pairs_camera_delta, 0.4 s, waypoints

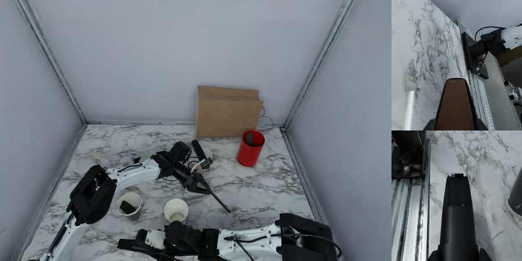R -155 378 669, -86 28 42, 10 -72 68, 34. L 45 231 788, 83 55 -9, -7 -7 -100, 35. Camera 853, 2 -68 -73

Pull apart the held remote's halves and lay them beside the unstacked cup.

R: position x=-71 y=+21 z=+72 rotation rx=-0.2 ry=+5.0 rz=+3.9 grip=-4 | L: position x=+28 y=+57 z=+42 rotation rx=-25.1 ry=-13.0 rz=+5.8 grip=-35
